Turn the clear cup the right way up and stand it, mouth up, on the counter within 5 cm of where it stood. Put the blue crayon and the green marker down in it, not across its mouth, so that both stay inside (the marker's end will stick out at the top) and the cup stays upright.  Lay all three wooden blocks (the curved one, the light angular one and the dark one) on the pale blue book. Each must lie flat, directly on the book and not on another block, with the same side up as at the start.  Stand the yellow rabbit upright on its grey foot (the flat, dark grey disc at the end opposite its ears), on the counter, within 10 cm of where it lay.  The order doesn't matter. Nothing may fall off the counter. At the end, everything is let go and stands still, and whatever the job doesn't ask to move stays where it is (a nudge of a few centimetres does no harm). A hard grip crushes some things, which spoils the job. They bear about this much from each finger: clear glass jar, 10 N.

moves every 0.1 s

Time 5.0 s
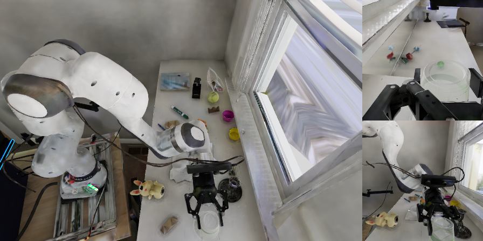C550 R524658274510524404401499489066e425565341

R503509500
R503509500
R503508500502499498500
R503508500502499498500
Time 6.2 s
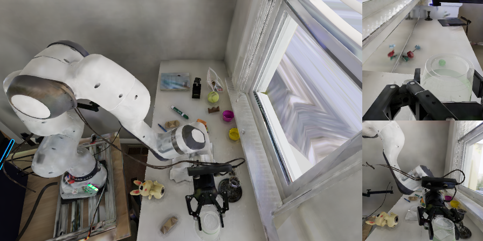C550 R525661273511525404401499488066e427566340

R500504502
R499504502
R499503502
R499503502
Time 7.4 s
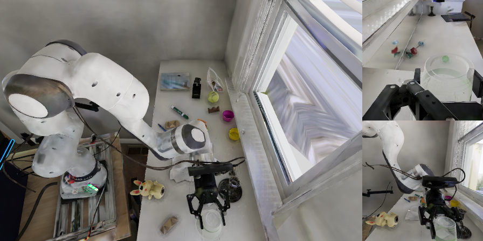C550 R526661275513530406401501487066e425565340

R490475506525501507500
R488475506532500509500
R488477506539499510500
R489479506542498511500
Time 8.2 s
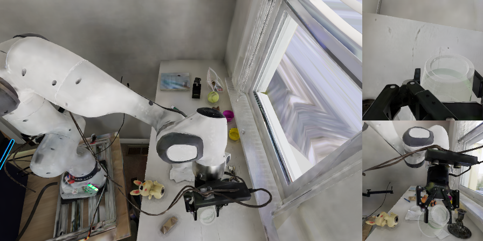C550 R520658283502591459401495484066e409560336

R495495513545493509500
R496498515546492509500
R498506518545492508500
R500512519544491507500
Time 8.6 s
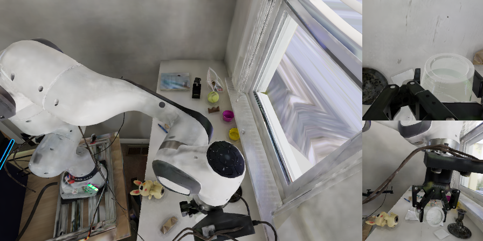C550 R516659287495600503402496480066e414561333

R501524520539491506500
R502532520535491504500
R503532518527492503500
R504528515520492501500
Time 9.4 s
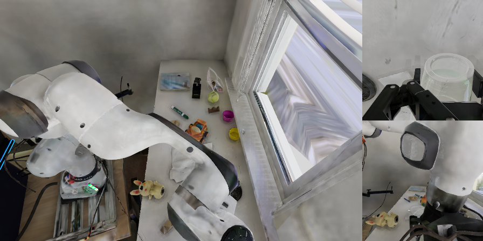C550 R514677292487592537403497475066e430569327

R504493508507495498500
R504493508506495498500
R504493508506495498500
R504493508506495498500
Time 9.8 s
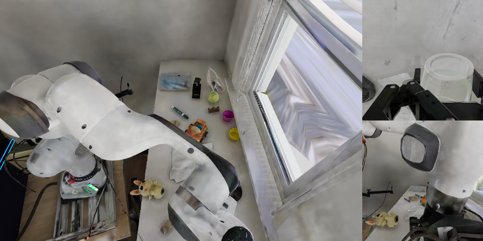C550 R514678292487592537403497475066e430569327

R504493508506495498500
R505492508506495498500
R505492508506495497500
R504492506505496498500
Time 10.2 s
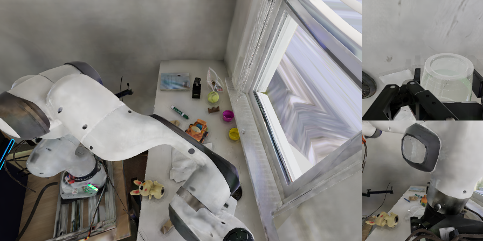C550 R515677293487591540404498473066e430569327

R503494504504497499500
R501496502502498499500
hold
hold
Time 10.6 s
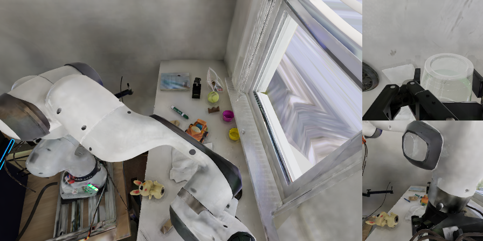C550 R516676293488590542404500471066e431570326

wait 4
R499502500
R499504500
R499504500
R499504500
R500503500500500500520
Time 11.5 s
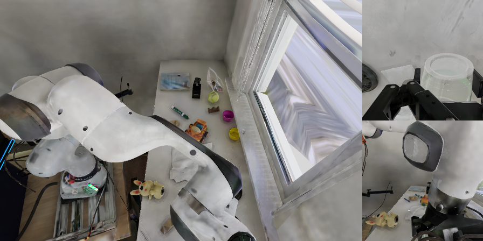C550 R516677294487590542404500471067e431570326

R500502500500500500520
R500502500500500500517
R500501500500500500509
R501490498
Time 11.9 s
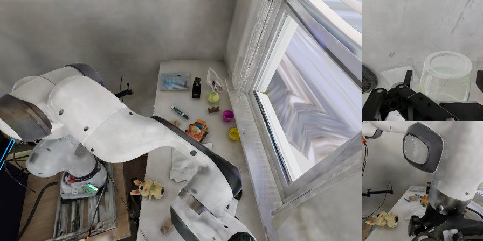C550 R515677294487590542404500471086e431570326

R502479495
R502458494497503500500
R501440493494506501500
R497434500485514502460
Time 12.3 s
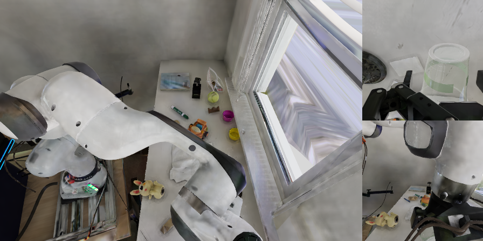C550 R518668292489591540404501473085e428568327

R492435507477520503460
R488450516471527502460
R486466523467531500460
R484482526467534496460
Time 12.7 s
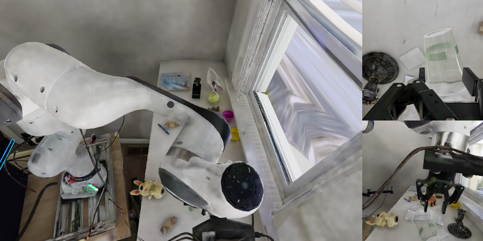C550 R518652294495599516400495499050e415562332

R482492526467535493469
R482498523468535489478
R482500521468535486488
R483500520469535482500
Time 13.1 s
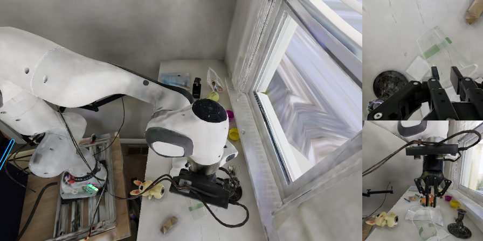C550 R516651300503598483406509533023e400558338

R484499520469534479500
R485498519470532476500
R486497517471531473500
R488496515472529470500
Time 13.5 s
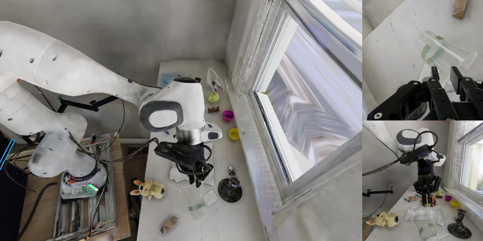C550 R513652307512587452426540554023e392558343

R489496514473528467500
R490497514474525465500
R490497513474523464500
R491498510477519468500
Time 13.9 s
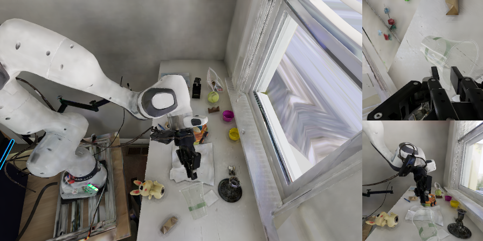C550 R511653313521566428458573554023e390558348

R493499508480515470500
R497501504486511477500
R500503501489507482500
R502501498493504488500
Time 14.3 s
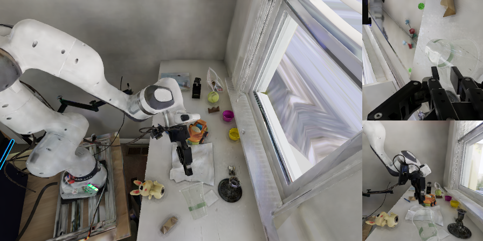C550 R508654316524551418480586548023e392558350

R503499496495502492500
R503496496496501495500
R503495497497500496500
R503494498497500496500
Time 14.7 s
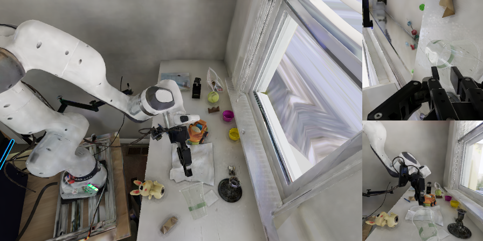C550 R508655315524550417483587547023e393558350

R504494498497500496500
R503495498497500497500
R502497499
hold
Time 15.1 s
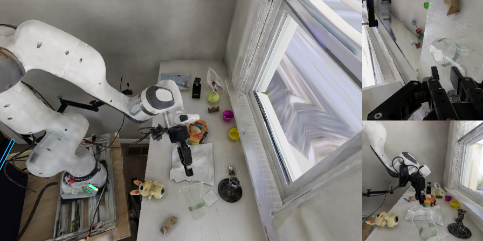C550 R509653315525547415486588545023e393558350

hold
hold
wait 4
R502505491500499500500
R505511483500498500500
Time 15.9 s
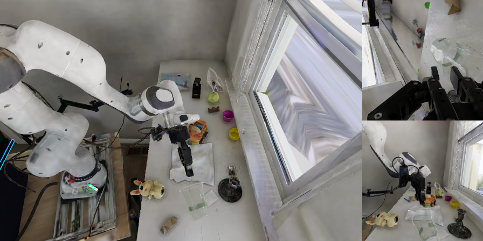C550 R509653314526546415486589544023e394558350

R506516475
R507521472
R507521474503498500500
R506518479503499500500
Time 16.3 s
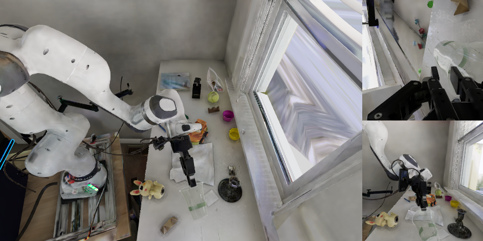C550 R511657307526545415486589542023e397558349

R506508481509499501500
R507498482514499503500
R509487477520498505500
R509480473524499507500
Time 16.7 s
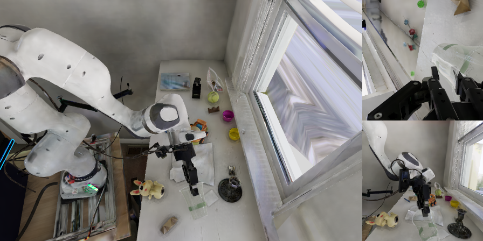C550 R513659299524556420483583553023e398558346

R510477470526498507500
R511478469527498506500
R513484469527497506500
R515488469527497506500
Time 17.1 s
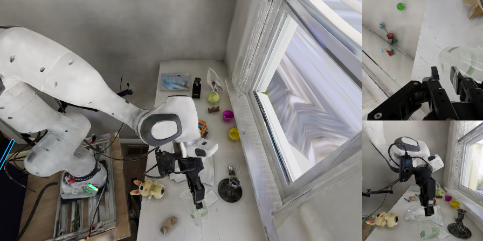C550 R515654289517576437478565573023e396558343

R516494470525496506500
R519499472524496505500
R520504475522496504500
R521505476520496504500
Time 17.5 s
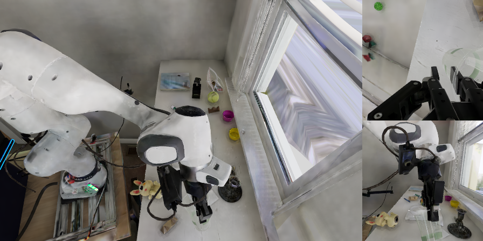C550 R517654280512589456474545585023e400558339

R520506477519497504500
R518506478519497504500
R517507478518497504500
R516508478518497504500
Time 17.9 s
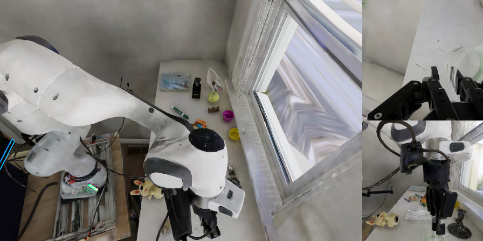C550 R520657274507596473472528592023e409560334

R516507480516497503500
R515505483514497502500
R514501489510497501500
R512498494506497499500
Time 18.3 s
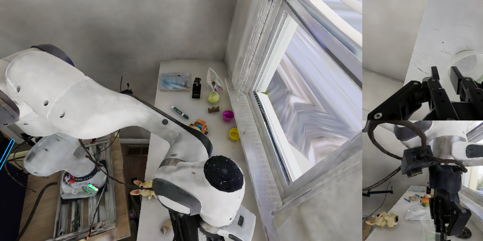C550 R521661269503599484471516594023e416562330

R510495498504497498500
R508493501503497498500
R506492501503498498500
R506492501503498498500
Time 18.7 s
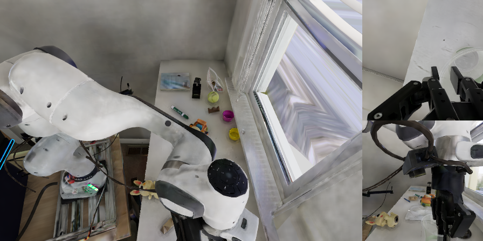C550 R523660269503599485471515594023e417563330

R505494500502498498500
R503497499
hold
hold
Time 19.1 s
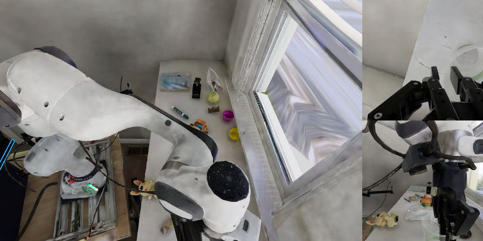C550 R523659268505599487469514594023e417563330

R501501502
hold
hold
hold
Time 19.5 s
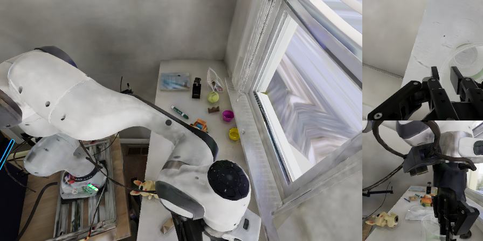C550 R524659269505599487469514594023e417563330

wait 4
R500489500
R500478500
R498459501
R495444502
R485445507501496501500
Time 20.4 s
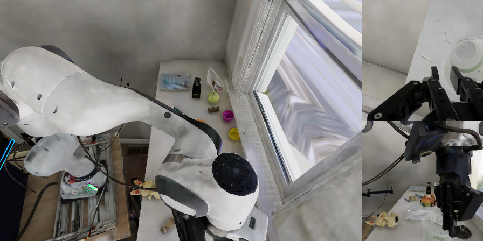C550 R525652268504599487469514594023e417563330

R476451511502492502500
R460480517504485503518
R448506522506481504518
R437532526507477504515
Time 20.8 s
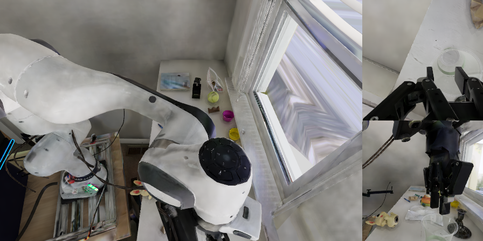C550 R516642272502600491456509589038e408560333

R429547531507476504506
R434547530506477502500
R441542528505479500500
R455530523504484498500
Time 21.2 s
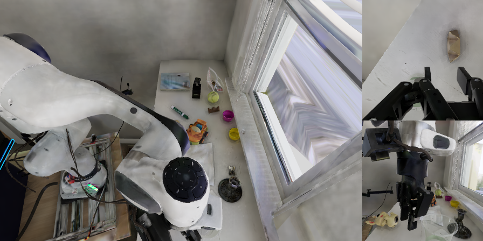C550 R498656277497600498438500578041e399558335

R467520519503489497500
R480510514501493497500
R489504510500496497500
R494501507499497497500
